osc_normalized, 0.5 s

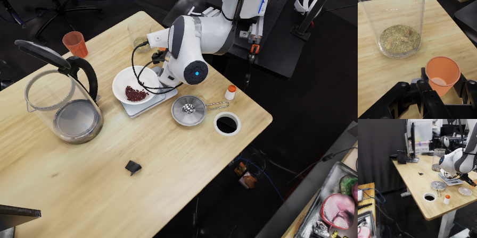R 339 -181 33, -51 -65 -57, -79 62 0, 38. Camera 866 188 715, -39 -22 -89, -50 87 0

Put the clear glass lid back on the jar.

[0.010, 0.018, 0.065, 0.000, 0.000, 0.000, -0.31]
